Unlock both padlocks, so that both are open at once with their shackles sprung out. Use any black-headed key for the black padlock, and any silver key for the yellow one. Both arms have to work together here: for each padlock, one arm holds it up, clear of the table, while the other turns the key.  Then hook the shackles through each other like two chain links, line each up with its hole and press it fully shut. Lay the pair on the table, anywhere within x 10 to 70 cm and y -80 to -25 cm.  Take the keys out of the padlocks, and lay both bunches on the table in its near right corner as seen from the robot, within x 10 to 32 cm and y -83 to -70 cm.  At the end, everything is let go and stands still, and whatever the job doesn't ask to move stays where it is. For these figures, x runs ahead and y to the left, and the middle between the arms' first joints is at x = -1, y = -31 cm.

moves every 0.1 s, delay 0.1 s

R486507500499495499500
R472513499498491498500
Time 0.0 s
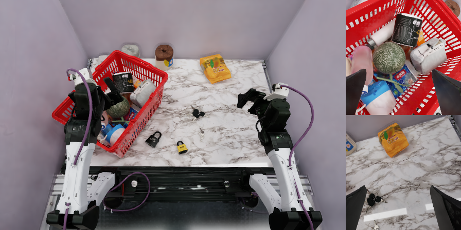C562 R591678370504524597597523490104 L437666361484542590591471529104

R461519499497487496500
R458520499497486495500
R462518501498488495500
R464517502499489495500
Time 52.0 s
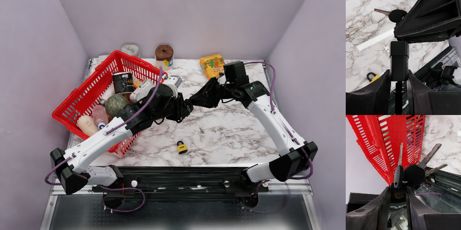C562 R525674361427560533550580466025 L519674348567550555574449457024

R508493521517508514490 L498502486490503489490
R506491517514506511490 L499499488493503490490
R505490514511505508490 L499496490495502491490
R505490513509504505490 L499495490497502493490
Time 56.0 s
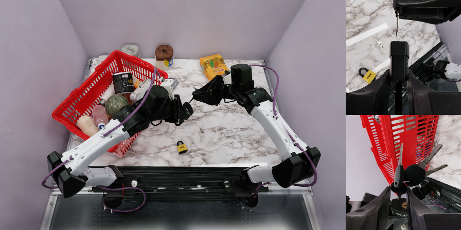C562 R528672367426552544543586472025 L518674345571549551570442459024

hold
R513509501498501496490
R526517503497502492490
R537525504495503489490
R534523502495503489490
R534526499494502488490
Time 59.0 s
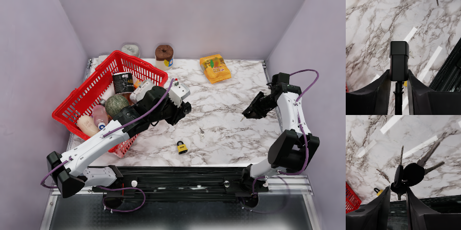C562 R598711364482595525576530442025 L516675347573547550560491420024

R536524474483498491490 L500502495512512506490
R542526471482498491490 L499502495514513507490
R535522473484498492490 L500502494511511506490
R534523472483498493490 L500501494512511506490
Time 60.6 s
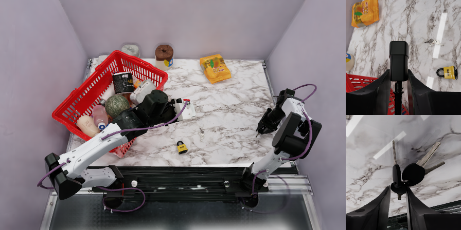C562 R621737355500600506579504439025 L515675348577546545524544414024

R503518485492499500490 L501501494515514508490
R503517485492499500490 L501502495516514508490
R502516484492499501490 L501502495515514508490
R503512485492499501490 L501502494517516509490
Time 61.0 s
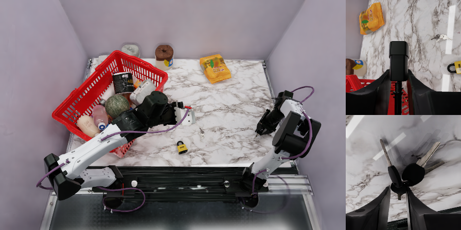C562 R621740355500600506579504439025 L515674348577546544512557419024

R502511485491500501490 L501501494519517510490
R502509484491500501490 L501501494521519511490
R502508483491500501490 L501501494523519512490
R501507483491500501490 L502501494523520512490
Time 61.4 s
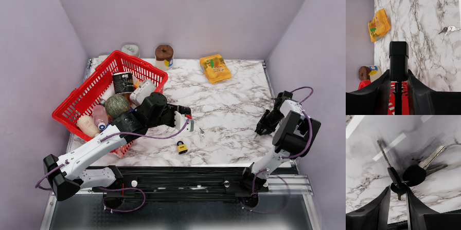C562 R621741355500600506580504439025 L515674348578546542496571429024

R501507483491500501490 L502502494523520512490
R501506484492500501490 L502501493523520512490
R500504487494499501490 L502501493524520512490
R499501490496499501490 L502501493524520512490
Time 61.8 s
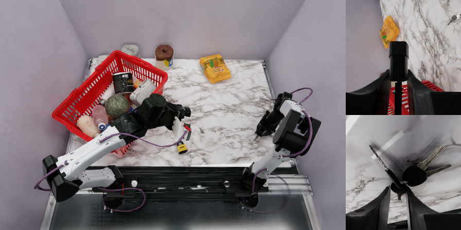C562 R622743353500600502579501439025 L515674348579547539479581445024

R498500494 L502501493524520513490
R498499497 L502501494523520513490
L502502494523519513490
L501505493516515510490
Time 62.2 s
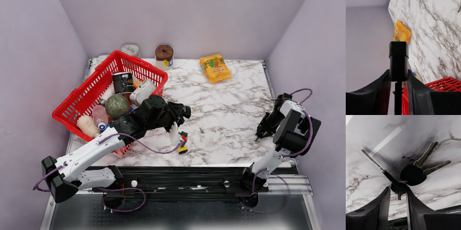C562 R622743351500600499580500440025 L516672348580547537461588472024

L500507492510511507490
L499508492505508504490
L499508493502506503490
L499507493500505502490
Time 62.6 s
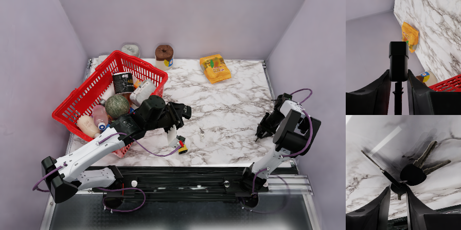C562 R621743351499600499580500440025 L516672347580548536456588483024

L499507494499504502490
L499507495499503501490
L498506496
L498505498
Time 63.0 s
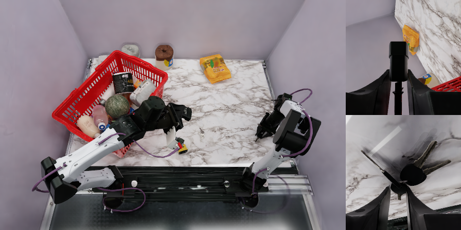C562 R621743351499600499580500440025 L516673346581548533455588485024

L499502500
hold
hold
R500500501500500500523
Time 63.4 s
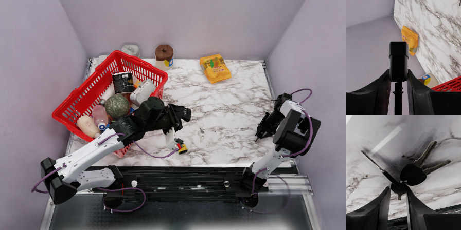C562 R621743351499600499580500440025 L516673345581548533454588484024

R500500501500500500523
R500500501500500500522
hold
hold
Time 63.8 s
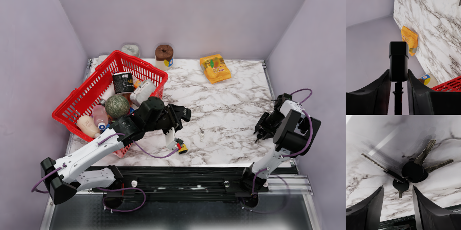C562 R621743351499600499580500440047 L516673345581548533454587484024

hold
hold
R500484501
R500469501
R492454504503495501500
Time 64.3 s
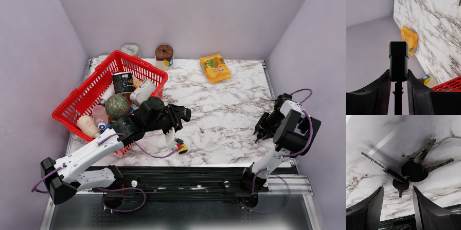C562 R621743350499600498580499440047 L516673345581548533454587484024

R485444508507491502500
R474447508511484505531
R465454507512479507531
R461463507512476509521
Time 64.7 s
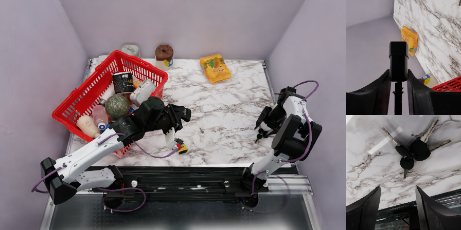C562 R617728352497600505585505448077 L516673345581548533454587484024

R460466508512475509500
R460466509514475509500
R461464511515475509500
R460463510516475509500
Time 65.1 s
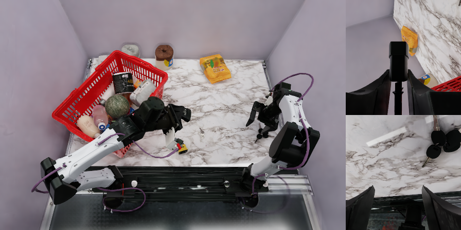C562 R605721353486598511594517470077 L516673345581548533454587484024

R460462510516475509500
R459463508516475510500
R458463506516475510500
R457462506516475510500
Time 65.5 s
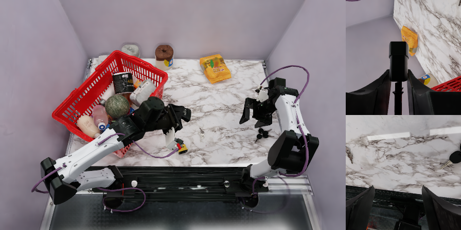C562 R595713355476596518596525492077 L516673345581548533454587484024

R456462505516474510500
R456461504517474511500
R457461503517474511500
R457461501517475511500
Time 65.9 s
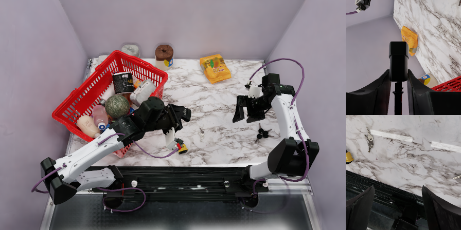C562 R583705355464591521593533518077 L516673345581548533454587484024

R456460500517475512500
R456460498517475512500
R456459497516474512500
R456459496517474512500
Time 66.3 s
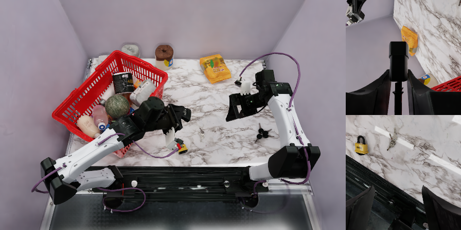C562 R571697354451585521582537543077 L516673345581548533454587484024

R455459495517474513500
R456460492516475513500
R457459491516475513500
R457457490517475514500
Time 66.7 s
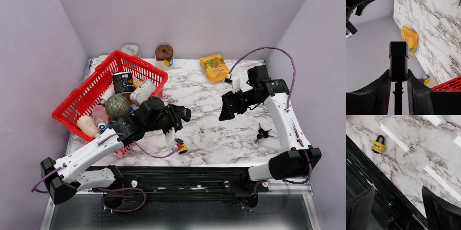C562 R559688353439578517566537565077 L516674345581548533454587484024

R458457489517474514500
R458458488516474514500
R459459487515474514500
R458461487514474514500
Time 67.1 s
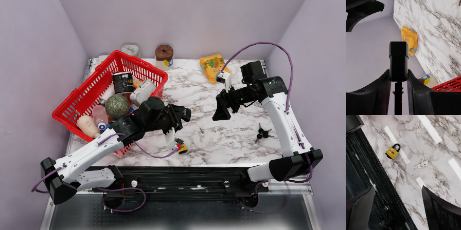C562 R546677349428568511542531585077 L516674345581548533454587484024

R458465487513474514500
R459474489511478512500
R462482491509482511500
R467487494507487509500
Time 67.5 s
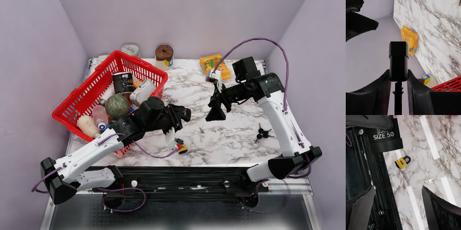C562 R536670344421562500521526594077 L516674345581548533454587484024

R473488500507491509500
R477492504506494507500
R480495505504496507500
R481498505503497506500
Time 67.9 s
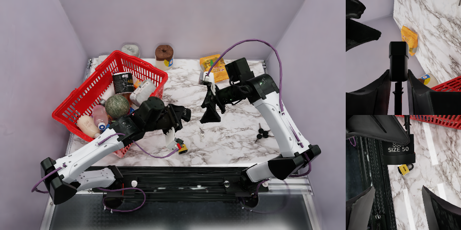C562 R530669343419559498513522597077 L516674346581549533454587484024

R482501504501498505500
R483502503501498504500
R483502503501499504500
R484502504501499504500
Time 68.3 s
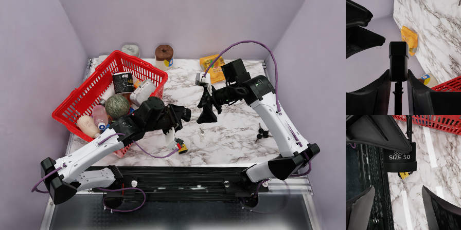C562 R528670343419558497512522597077 L516674346581549533454587484024

R487501505501500503500
R491498505501500503500
R493498505502500503500
R493498505
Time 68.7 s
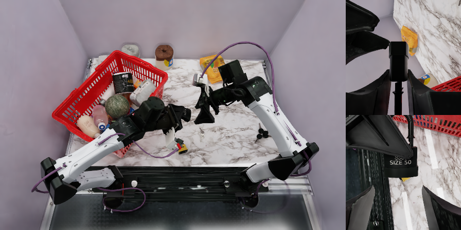C562 R526671343418557496511522597077 L516674346581549533454587484024

R493498505
R494498504
R495499503
R496500502
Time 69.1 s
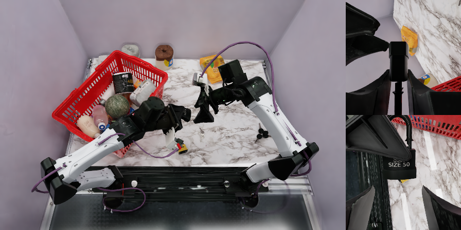C562 R525671344417556497511521597077 L516674346581549533454587484024

R497499501
hold
hold
hold
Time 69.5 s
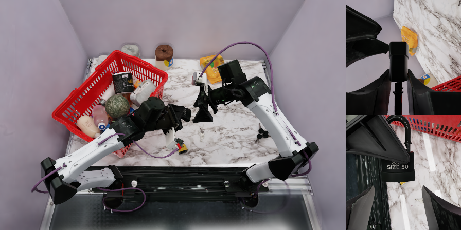C562 R524671344417556498511520597077 L516674346581549533454587484024

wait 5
R496502498
R492505497500498500500
R492505498
R492508499500499500495
R493509502499501500495
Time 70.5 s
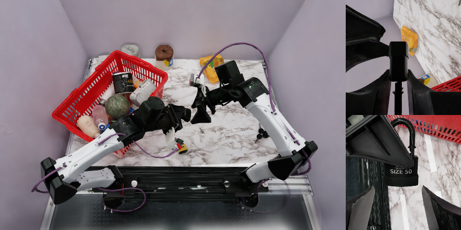C562 R522671343417555496509520597077 L516674346581549533454587484024

R493509502
R492508502
R492507503
R492509503
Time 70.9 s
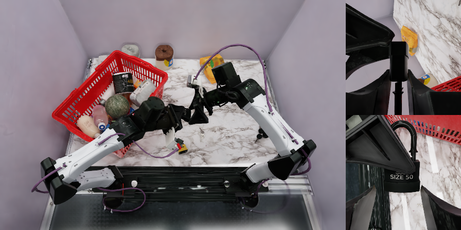C562 R519673342416554494508522597073 L516674346581549533454587484024

R495507504
R498507505501502498500
R500506506502502498500
R501506506502502498500
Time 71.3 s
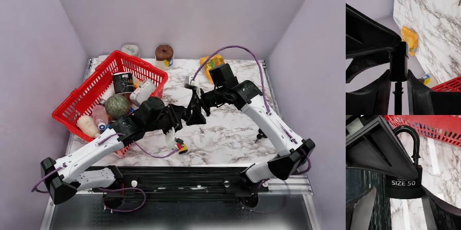C562 R518674342416554494507523597073 L516674346581549533454587484024

R501505505502502498500
R501505505502503498500
R501505504501502498500
R501503503
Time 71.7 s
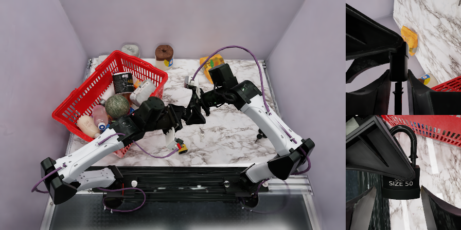C562 R518675343417555495509522597073 L516674346581549533454587484024

R501500502
hold
hold
hold
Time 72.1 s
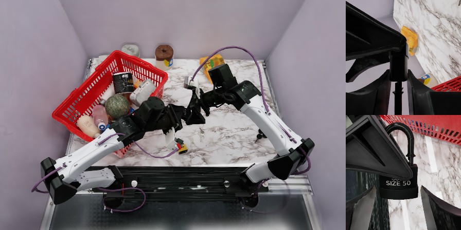C562 R518675343417556496509521597073 L516674346581549533454587484024

R500499500500500500460
R500499500500500500460
R500499500500500500460
R501499500500500500460
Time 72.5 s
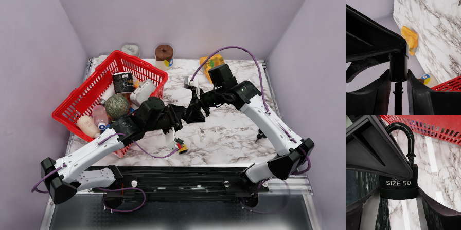C562 R518675343417556496509521597057 L516674346581549533454587484024

R500499500500500500460
R500499500500500500460
L500500499500500500527
L500500499500500500527
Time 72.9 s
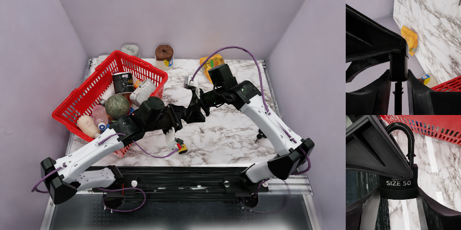C562 R518675343417556496509521597057 L516674346581549533454587484024

L500500500500500500525
R500496499 L499503499
R499492499502499503490 L498506498
R499492499502499503490 L498506498
